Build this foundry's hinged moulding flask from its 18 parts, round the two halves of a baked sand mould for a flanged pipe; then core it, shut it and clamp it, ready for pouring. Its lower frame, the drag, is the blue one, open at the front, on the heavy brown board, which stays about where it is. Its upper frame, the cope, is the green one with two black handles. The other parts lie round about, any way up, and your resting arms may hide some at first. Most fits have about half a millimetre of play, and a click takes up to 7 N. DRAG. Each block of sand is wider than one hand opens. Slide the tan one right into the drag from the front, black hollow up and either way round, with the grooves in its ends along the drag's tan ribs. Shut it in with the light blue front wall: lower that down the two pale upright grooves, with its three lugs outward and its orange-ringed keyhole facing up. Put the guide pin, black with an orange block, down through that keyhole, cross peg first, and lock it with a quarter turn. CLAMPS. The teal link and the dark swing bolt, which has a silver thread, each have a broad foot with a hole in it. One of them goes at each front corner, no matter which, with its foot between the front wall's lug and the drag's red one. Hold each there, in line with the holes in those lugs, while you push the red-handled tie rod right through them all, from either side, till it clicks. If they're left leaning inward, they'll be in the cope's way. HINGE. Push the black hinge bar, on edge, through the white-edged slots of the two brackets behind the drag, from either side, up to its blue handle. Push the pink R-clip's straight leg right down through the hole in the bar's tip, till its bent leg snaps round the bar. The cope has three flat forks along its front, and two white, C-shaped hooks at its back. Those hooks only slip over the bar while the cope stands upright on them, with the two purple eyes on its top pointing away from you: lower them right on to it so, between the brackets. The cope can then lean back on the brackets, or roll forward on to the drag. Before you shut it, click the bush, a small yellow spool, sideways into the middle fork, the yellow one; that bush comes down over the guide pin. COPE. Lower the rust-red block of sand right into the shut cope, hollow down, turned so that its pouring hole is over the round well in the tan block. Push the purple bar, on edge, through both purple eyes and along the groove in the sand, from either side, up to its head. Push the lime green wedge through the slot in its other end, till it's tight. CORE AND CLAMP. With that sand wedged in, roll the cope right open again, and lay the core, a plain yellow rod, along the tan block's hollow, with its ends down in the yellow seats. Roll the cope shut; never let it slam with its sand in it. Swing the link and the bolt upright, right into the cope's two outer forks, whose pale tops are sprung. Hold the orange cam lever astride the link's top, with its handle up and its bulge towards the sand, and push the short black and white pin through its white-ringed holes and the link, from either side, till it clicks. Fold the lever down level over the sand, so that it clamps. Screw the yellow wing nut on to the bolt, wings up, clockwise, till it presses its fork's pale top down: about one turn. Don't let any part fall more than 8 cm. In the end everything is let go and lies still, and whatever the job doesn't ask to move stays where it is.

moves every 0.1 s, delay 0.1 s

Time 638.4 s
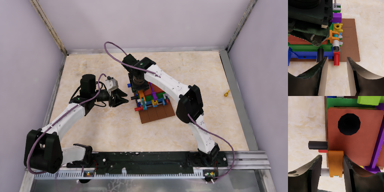C560 R482709375491595531597501525036 L469696355594524525527497404033

R504491498501499497500
R505482498501499497500
R505469496501499497500
R507456493501499497500
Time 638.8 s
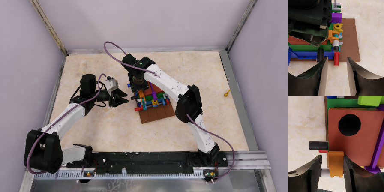C560 R482709375492595530597500525036 L469696355594524525527497404033

R508457492502499498500
R510463491503499499500
R512475489
R511480489502499498500
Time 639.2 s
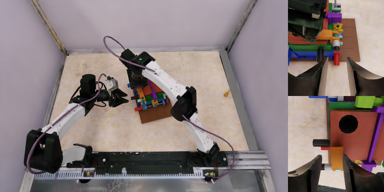C560 R481703376492595531597500524036 L469696355594524526527497404033

R510480490502498498500
R510479491502498498500
R509478492503498499500
R506477495504498500500
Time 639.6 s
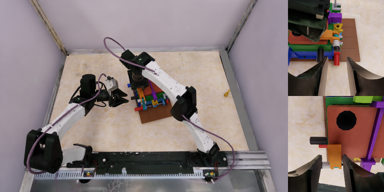C560 R483704375495596528597498524036 L469696355594524526527497404033

R503478498505498502500
R501485500504499501500
R500495502
R499504502
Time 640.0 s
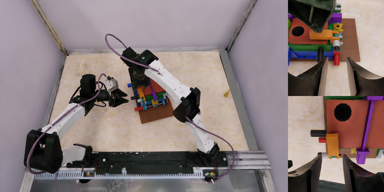C560 R485696373493594533597499524036 L469696355594524526527497404033

R498508502
R498508502
R498507502
R497507502
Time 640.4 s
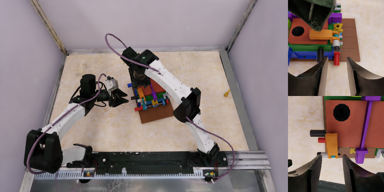C560 R485696373493594533597499525036 L469696355594524526527497404033

R497507501
R498507501
R499506501
R499504501
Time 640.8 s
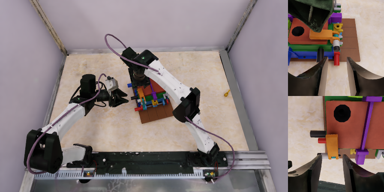C560 R484697374493594533597498525036 L469696355594524526527497404033

R499504501
R499502500
hold
hold
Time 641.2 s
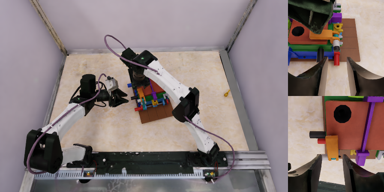C560 R484698374494595532597498525036 L469696355594524526527497404033

hold
R514498502499498500529
R529496503498496500529
R543493504497494499521
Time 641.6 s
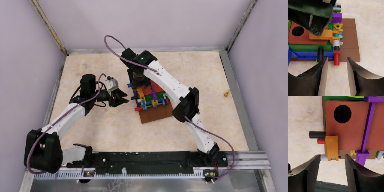C560 R485700373495595530596496526053 L469696355594524526527497404033

R536482505500496503500
R535473508502495505500
R535475505502494505500
R541482501500492503500
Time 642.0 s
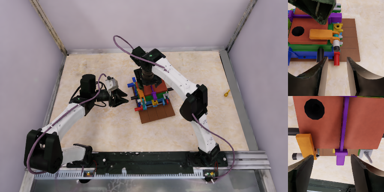C560 R497701375498596527595494529064 L469696355594524526527497404033

R546487501498491502500
R549487504499491502500
R547487504499491503500
R546489502499490503500
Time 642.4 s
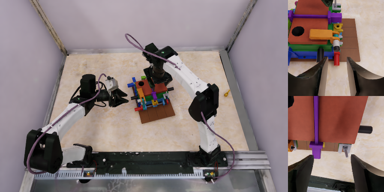C560 R511700376498597523593493535064 L469696355594524526527497404033

R546490501499490502500
R545491501499490502500
R546493501499490502500
R546494500499490502500
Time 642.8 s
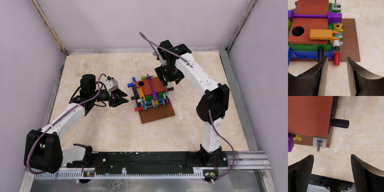C560 R526700378499598520591493541064 L469696355594524526527497404033

R545495500499490502500
R545496500499490502500
R544498500499489502500
R544499499499489502500
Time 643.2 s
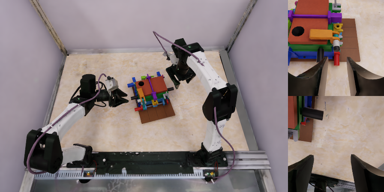C560 R541701379499599517588493547064 L469696355594524526527497404033

R544500499499489502500
R544501499499490502500
R543501499499490502500
R543503499499490502500
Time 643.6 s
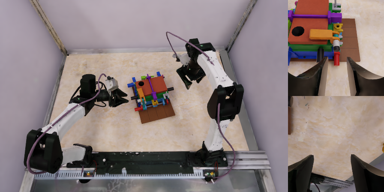C560 R555704380500599513584493553064 L469696355594524526527497404033

R542505499499490501500
R541508499498490501500
R541511499498490501500
R542514500497490501500
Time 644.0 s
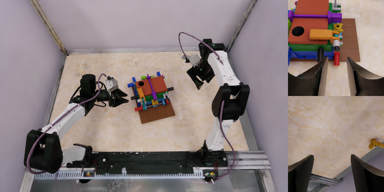C560 R570706381501599512581492559064 L469696355594524526527497404033

R542518500496490501500
R542522500495490501500
R541524501495490501500
R540523501495491501500
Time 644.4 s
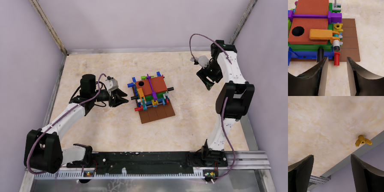C560 R583710382503600509576492564064 L469696355594524526527497404033

R541523501495491501500
R541522501496491501500
R540518503497491501500
R530511504499493500500
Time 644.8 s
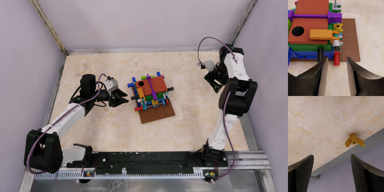C560 R596718382503600503572496570064 L469696355594524526527497404033

R526507505500494500500
R521506503500495500500
R520507503500496501500
R520507501499497501500
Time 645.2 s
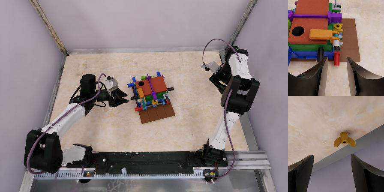C560 R603721383503600502568496574064 L469696355594524526527497404033

R518506500
R514504500
R512503500500498501500
R511503500
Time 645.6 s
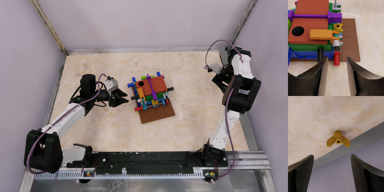C560 R608724383503600501566497575064 L469696355594524526527497404033

R512503500
R512504500499499501500
R510502500
R507501499
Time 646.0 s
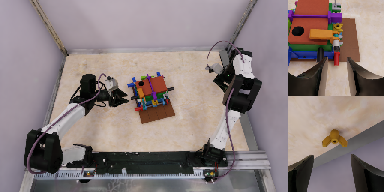C560 R610725384504600502565496576064 L469696355594524526527497404033

R503499498
R503498497
R502498497
R502498497
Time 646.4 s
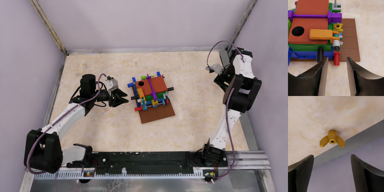C560 R611725384504600501564496577064 L469696355594524526527497404033

R502499496
R501500496
R500501497
R498501497
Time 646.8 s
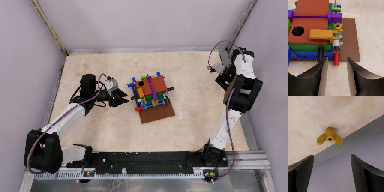C560 R613725384505600502565495576064 L469696355594524526527497404033

R497501498
R497500499
R498500499
R498500500
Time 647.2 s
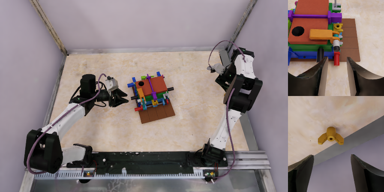C560 R612725384504600501565497576064 L469696355594524526527497404033

hold
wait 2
R499509500502501501500
R499517499502502502500
R499522498502502502500
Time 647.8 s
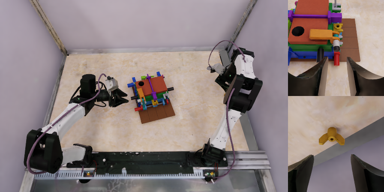C560 R612725383503600501565498576064 L469696355594524526527497404033

R500520499503502502500
R502516502504502501500
R503514503504502500500
R503512503503502500500
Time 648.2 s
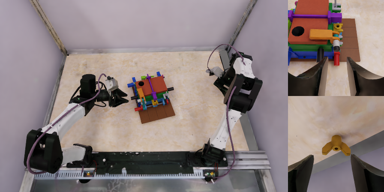C560 R611731382500600500565500576064 L469696355594524526527497404033

R502511502503502500500
R502511502
R501514500
R501514500
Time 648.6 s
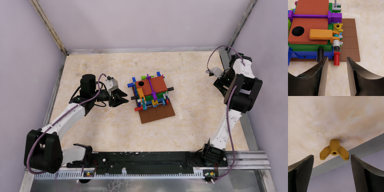C560 R611733383500600502565498576064 L469696355594524526527497404033

R501512500
R501509500
R501508500
R501507499
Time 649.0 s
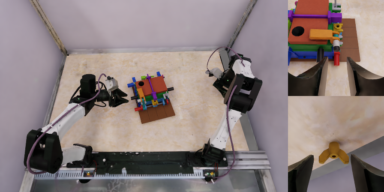C560 R611734383500600503565498576064 L469696355594524526527497404033

R501507498
R501507498
R501506498
R501504500
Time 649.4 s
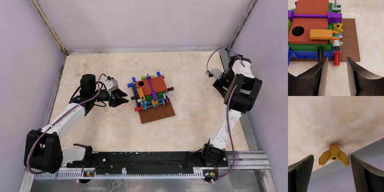C560 R611736383500600503565498576064 L469696355594524526527497404033

R501502500
hold
hold
hold
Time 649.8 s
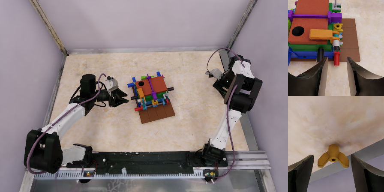C560 R611736383500600503566497575064 L469696355594524526527497404033

hold
R500500500499500500460
R500500500499500500460
R500500500499500500460
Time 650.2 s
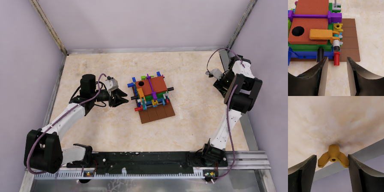C560 R611736383500600503566497575052 L469696355594524526527497404033

R500499499499500500460
R500499500499499500460
R500499500500500500460
R500493501
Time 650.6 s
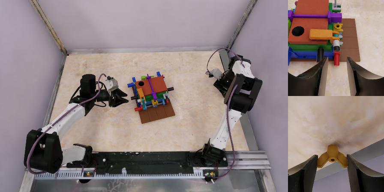C560 R611736383500600503566497575050 L469696355594524526527497404033

R500487501
R500476501
R500465500
R500469500
R499477498
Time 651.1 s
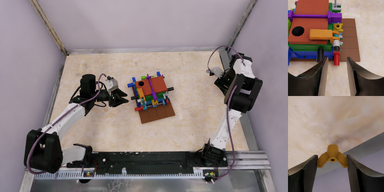C560 R612731384500600504566497575050 L469696355594524526527497404033

R498485496
R499487497
R500487499
R500488501
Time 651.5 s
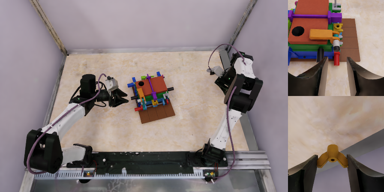C560 R611731383499600501566499575050 L469696355594524526527497404033

R501488502503499498490
R501488503503499498490
R501489503503499498490
R501493502
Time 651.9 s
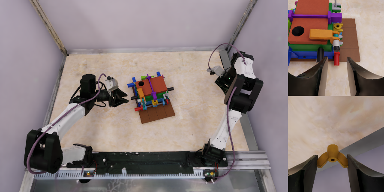C560 R611729383500600502566498575050 L469696355594524526527497404033

R501498502
R500502501
R500503501
R501503500
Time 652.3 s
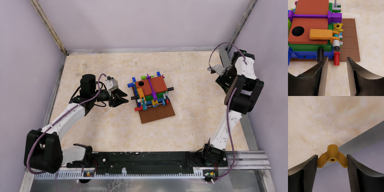C560 R612727383501600504566496575050 L469696355594524526527497404033

R501503500
R501503500
R500503500
R501503500
R500503500
R500503500
R486487498499493500490
R472471496499485500490
R460461494499478500490
R452452493500474500490
R452454491501473499490
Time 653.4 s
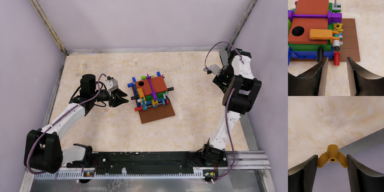C560 R605723383501600502557498582050 L469696355594524526527497404033

R455462488500474500490
R469478488499481500490
R469486486497481500490
R466490485496480500490
